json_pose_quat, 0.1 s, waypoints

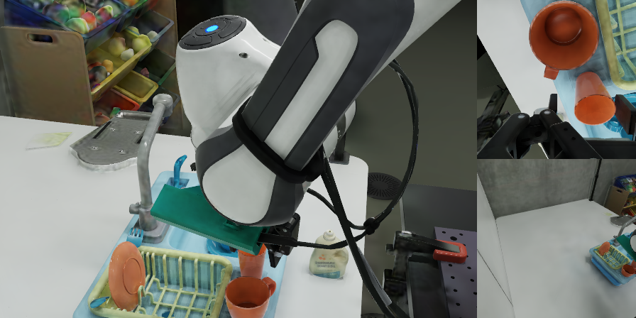R 418 -18 155, -10 -23 -97, 95 -32 -2, 61. Camera 322 537 640, 18 -84 -51, -98 -21 0
{"arm": {"position": [0.418, -0.018, 0.155], "rotation": [0.063, 0.806, 0.579, -0.108], "gripper": 0.061}}

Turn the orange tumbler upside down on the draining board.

{"arm": {"position": [0.424, -0.022, 0.143], "rotation": [0.067, 0.798, 0.591, -0.094], "gripper": 0.062}}
